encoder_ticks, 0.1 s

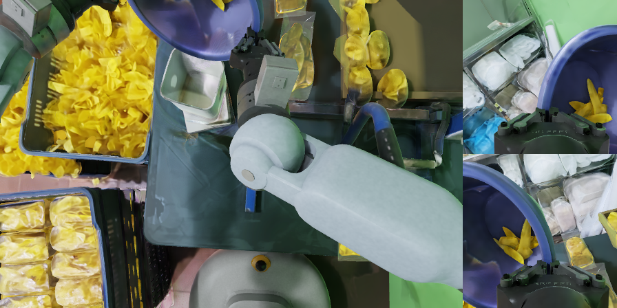R joints 23 72 -70 78 121 9 54, 746 8 277, 85 8 -53, -7 -97 -25, 6. L joints -38 -53 90 -54 -75 -5 20, 839 199 366, 77 -50 -40, -64 -63 -45, 6. Camera 463 -7 847, 7 9 -99, 1 -100 -9
2313,2865,1247,2936,3425,2153,2658,6,1616,1446,3074,1437,1192,1988,2274,6

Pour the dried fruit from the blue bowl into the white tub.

2290,2866,1238,2959,3356,2196,2681,0,1644,1496,3040,1371,1239,1947,2215,0
